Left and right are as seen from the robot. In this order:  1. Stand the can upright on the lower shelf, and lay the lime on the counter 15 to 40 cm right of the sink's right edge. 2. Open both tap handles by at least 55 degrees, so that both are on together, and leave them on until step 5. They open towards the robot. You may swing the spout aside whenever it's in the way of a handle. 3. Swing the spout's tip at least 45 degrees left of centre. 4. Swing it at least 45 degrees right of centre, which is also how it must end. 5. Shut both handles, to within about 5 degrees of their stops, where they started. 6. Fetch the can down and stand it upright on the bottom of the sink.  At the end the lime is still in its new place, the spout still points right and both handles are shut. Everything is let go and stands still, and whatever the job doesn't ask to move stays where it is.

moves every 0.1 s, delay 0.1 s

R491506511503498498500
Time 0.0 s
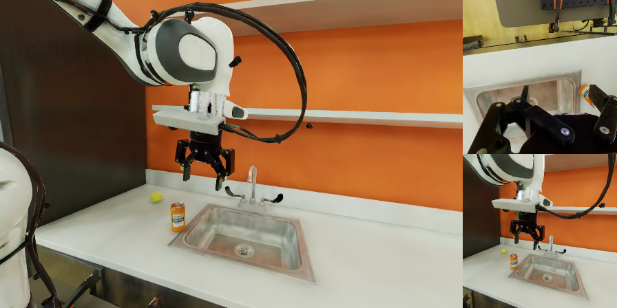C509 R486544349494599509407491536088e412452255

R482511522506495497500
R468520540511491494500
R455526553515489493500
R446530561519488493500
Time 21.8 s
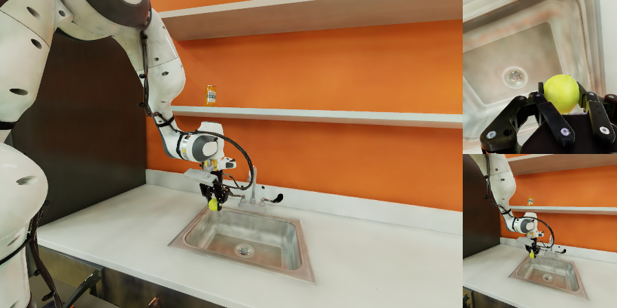C509 R496589411507599511418499557048e439453328

R570494452499508500490
R571495454500508500490
R573495457500507499490
R575497459501507499490
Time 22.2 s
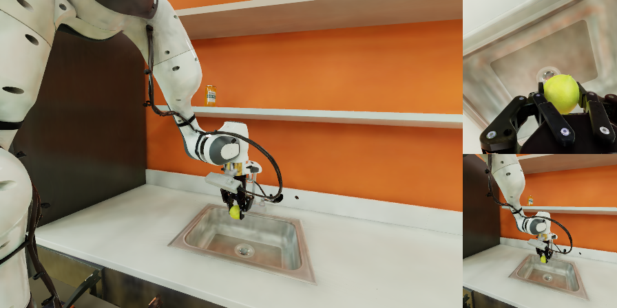C509 R518588395508599510423500564048e445453325

R577500461501506499490
R579502462501505499490
R581504462500505498490
R582504462500505498490
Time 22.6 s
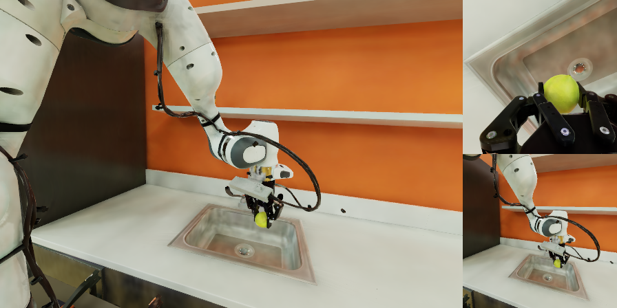C509 R541587381510599511428499569048e453456323

R583504463500505498490
R583504463500506498490
R584504463500506498490
R585505463500505498490
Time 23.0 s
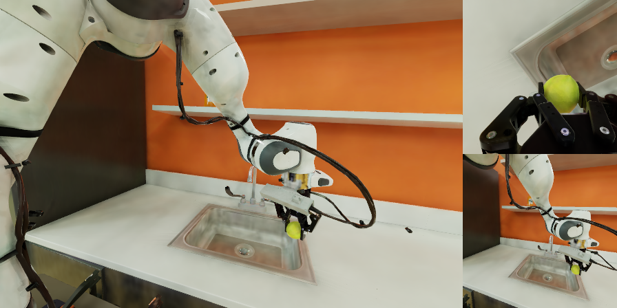C509 R564587368513598512433500574048e463461323

R585505463501505498490
R586505463501505498490
R587506463501505499490
R587506464501505499490
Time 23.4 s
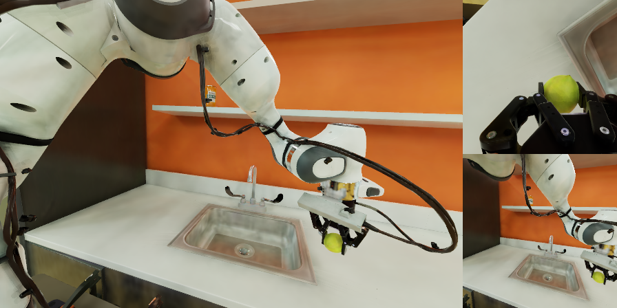C509 R587587354515598513437499578048e475470321

R587508466501505498490
R586511467501505498490
R574523474500504498490
R564534480500503498490
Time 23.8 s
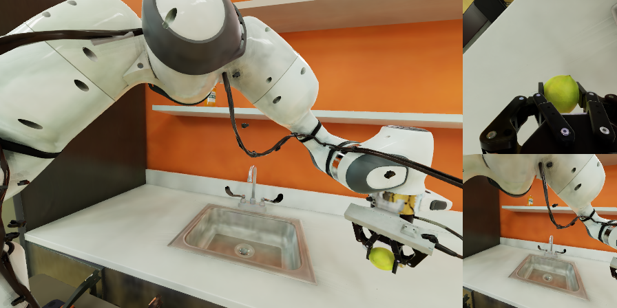C509 R609588341517598513442499581048e486484318

R543545492
R528551500
R516545505
R512536506
